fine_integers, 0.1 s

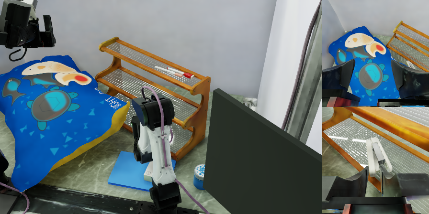R 362 -139 62, 96 20 -19, 21 -98 4, 26. L 296 199 456, 95 10 -30, 13 -99 5, 87. Camera -710 -437 1030, 77 17 -61, 21 -98 0
36232,-13908,6241,-23232,-2891,-19335,2625,29556,19911,45636,-25040,-2071,-18331,8746

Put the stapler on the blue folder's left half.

35980,-13660,7904,-22518,-2508,-19742,0,29557,19936,45656,-25032,-2082,-18337,8760
